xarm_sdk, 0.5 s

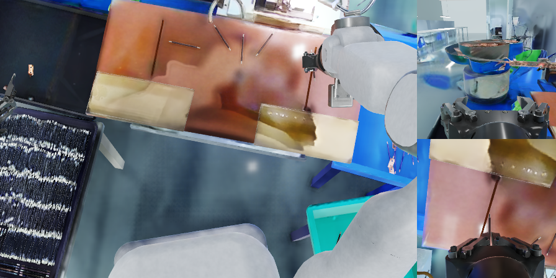R 501 -351 52, 34 -3 -94, 10 99 1, 3. L 541 326 154, 93 -25 -27, -26 -96 -1, 88. Camera 85 -47 1136, 25 -4 -97, -15 -99 0
right.set_servo_cartesian([501.0, -350.8, 51.7, 179.7, 19.7, 173.9])
right.set_gripper_position(33)
left.set_servo_cartesian([540.5, 326.1, 153.6, -178.8, -74.3, -16.4])
left.set_gripper_position(850)

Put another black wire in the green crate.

right.set_servo_cartesian([457.1, -361.1, 54.3, 179.4, 17.6, 172.6])
right.set_gripper_position(0)
